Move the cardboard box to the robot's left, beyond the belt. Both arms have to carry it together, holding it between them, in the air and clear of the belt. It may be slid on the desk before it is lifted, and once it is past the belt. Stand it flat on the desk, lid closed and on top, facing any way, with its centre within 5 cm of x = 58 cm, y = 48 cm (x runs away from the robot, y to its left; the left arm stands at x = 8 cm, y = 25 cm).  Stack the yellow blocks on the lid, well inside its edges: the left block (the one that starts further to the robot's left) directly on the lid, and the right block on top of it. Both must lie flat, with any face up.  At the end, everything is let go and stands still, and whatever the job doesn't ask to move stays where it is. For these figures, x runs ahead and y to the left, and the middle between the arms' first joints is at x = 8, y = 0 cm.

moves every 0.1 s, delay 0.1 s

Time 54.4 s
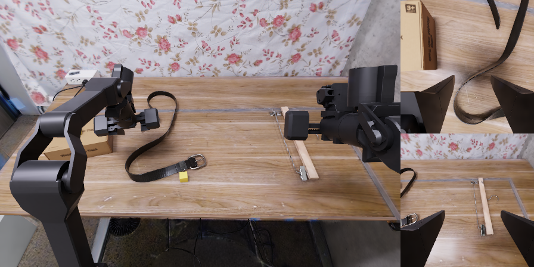C547 R569597349500564577600502498086 L453637372491593535598502518056

L573515451502504501500
L560516450502504500500
L548514451502503500500
L536512458502502500500
L524509468502502500500
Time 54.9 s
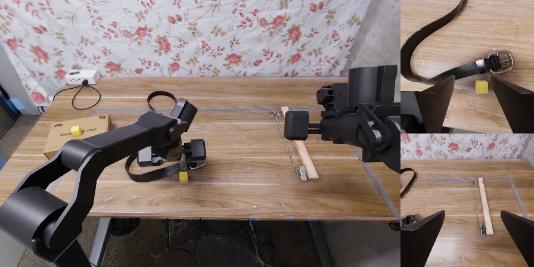C547 R569597349500564577600502498086 L482643348492592539599504513056

L512505481
L504502492
hold
hold
hold
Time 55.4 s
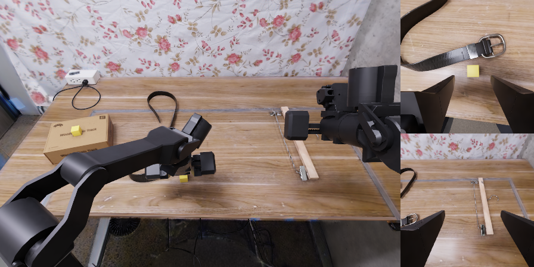C547 R569597349500564577600502498086 L485645343492591540599504511054

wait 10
L500506502500500500494
L500511504500500500494
L501513504
L501514504500500500496
L501515504500500500491
L501515504
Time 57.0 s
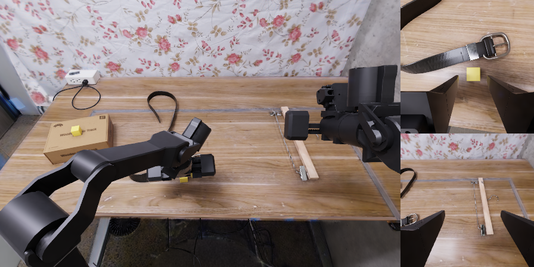C547 R569597349500564577600502498086 L485650345492591540599503512037

L501509502
L501510502
L500512502
L500514502
L500513501
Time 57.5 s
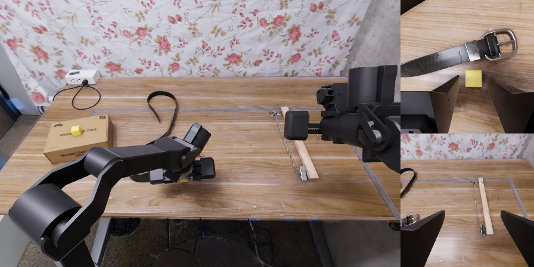C547 R569597349500564577600502498086 L485656346492591540599503512041

L500508501499500500475
L500503500499500500475
L501500500500500500487
L500500499500500500494
L500500500500500500494
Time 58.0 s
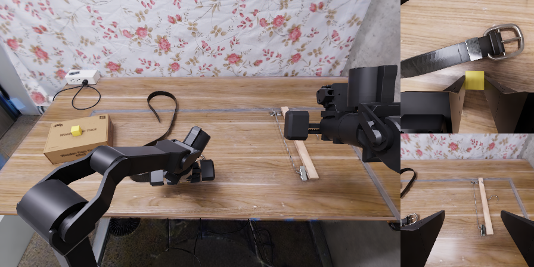C547 R569597349500564577600502498086 L485658346492591540599504512022

L501500500500500500494
L501494500500500500504
L500488500
L500489500
L500488501
L500487500
L500484500
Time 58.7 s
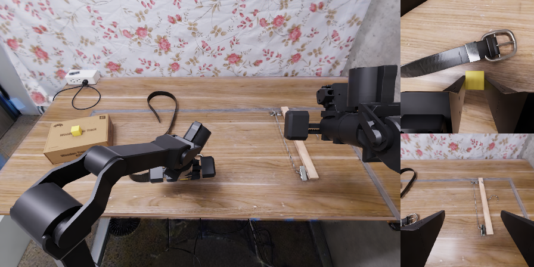C547 R569597349500564577600502498086 L485652346492591540599504512022

L500484500
L500484501
L500485500
L500485500
L500487499
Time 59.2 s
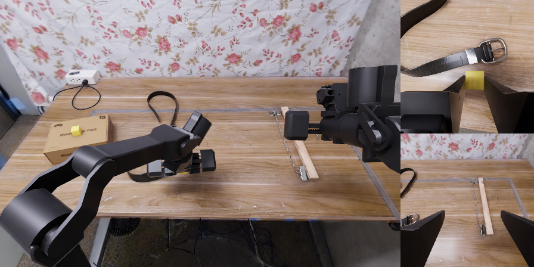C547 R569597349500564577600502498086 L485644347492591540599504512022

L500492500
hold
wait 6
L498500503
L489498511499499500500
L476495522499498500500
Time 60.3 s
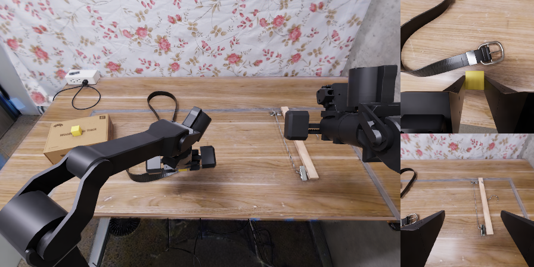C547 R569597349500564577600502498086 L482642350492592539599504513022

L463493532498497500500
L450490538498497500500
L437488540498496500500
L426488538499496500500
L417488534500496499500
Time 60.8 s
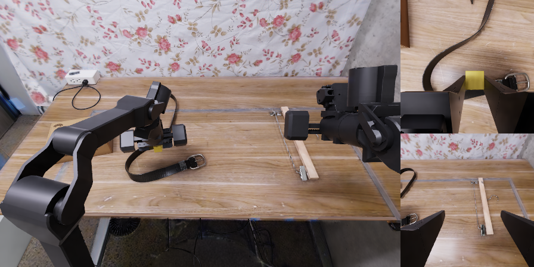C547 R569597349500564577600502498086 L452637368490593536598503520022

L411487527500496499500
L409487518500496500500
L411488510501497500500
L419489502502497500500
L432492497502498500500
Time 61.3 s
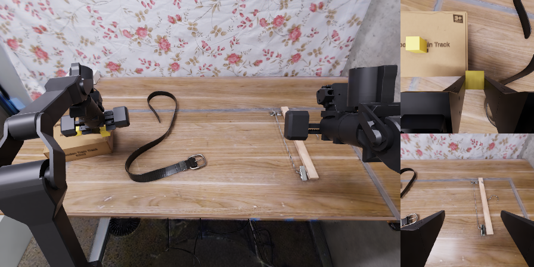C547 R569597349500564577600502498086 L412632374489592537597501526022

L449494495502498501500
L469497496
L489498499
hold
hold
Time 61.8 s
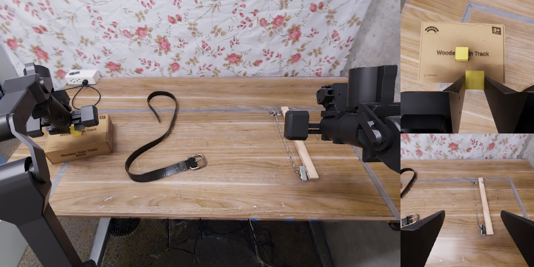C547 R569597349500564577600502498086 L398630373488592538596501528022

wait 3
L496501504
L492500509
L490499512
L491499512
L491500512
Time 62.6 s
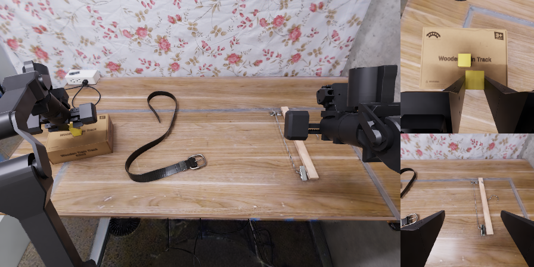C547 R569597349500564577600502498086 L395630377488592538596501528022

L493499508
L493502507
L493506509
L492507511
L491506510
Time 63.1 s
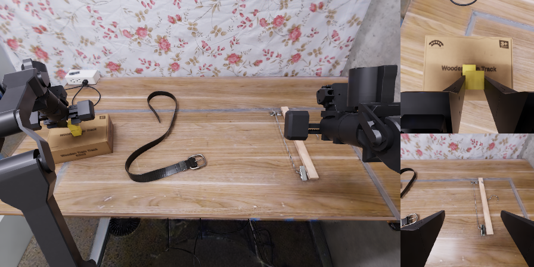C547 R569597349500564577600502498086 L391632382488592538596501528022

L494504507
L497505503
L499506501
L501507500
L501505500
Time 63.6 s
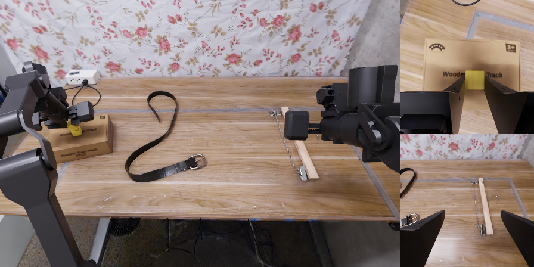C547 R569597349500564577600502498086 L390635384488591539596501528022

L501503500
L500503499
L501502500499500500522
L501503500499501500522
L500502500500500500514
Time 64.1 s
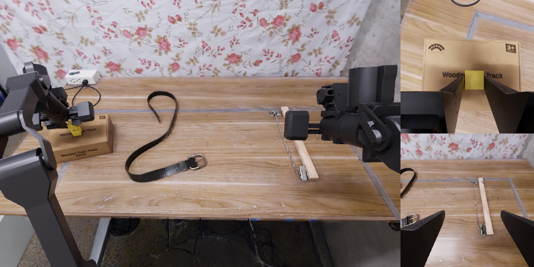C547 R569597349500564577600502498086 L390636384488592538596501527047

hold
hold
hold
hold
hold
L501494498500500500517
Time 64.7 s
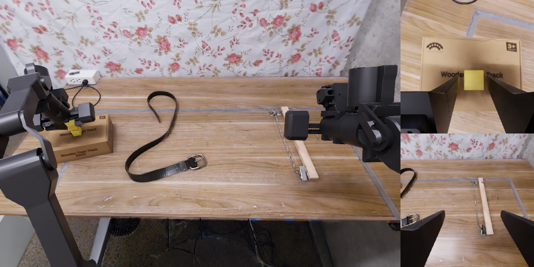C547 R569597349500564577600502498086 L390636384488592538596501527042

L501489496500500500517
L501488496500500500508
L501488496500500500524
L501488495500500500528
L501485495500500500516
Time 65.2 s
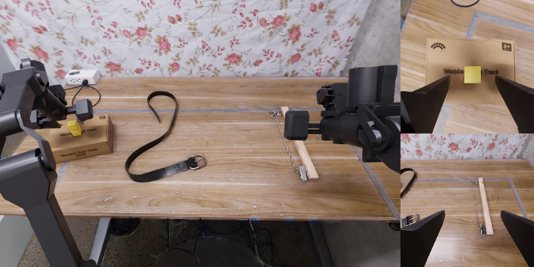C547 R569597349500564577600502498086 L391630382488592538596501528089

L501486495
L500490497
L500496499
hold
hold
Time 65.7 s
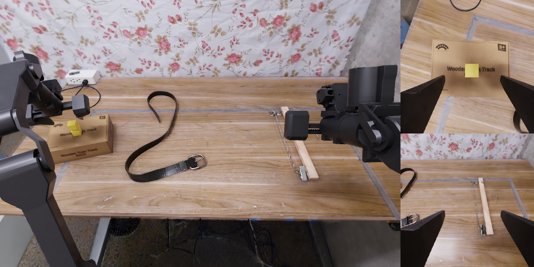C547 R569597349500564577600502498086 L391626380488592538596501528086

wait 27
L501497499
L504494495502500500500
L506486490504500501500
L510483485506500502500
L513481481507499502500
L516481477508499502500
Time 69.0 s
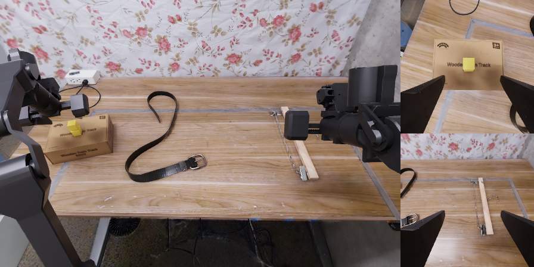C547 R569597349500564577600502498086 L394620375486588545596501527086

L516483474508499502500
L517487473508500502500
L516490474508500502500
L515495476507500502500
L511497481505499501500
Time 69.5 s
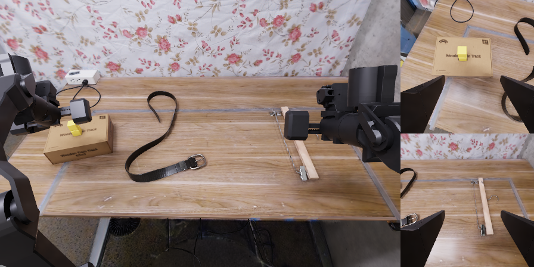C547 R569597349500564577600502498086 L403613362483581556596501528086

L507499488503499500500
L502499495
hold
hold
hold
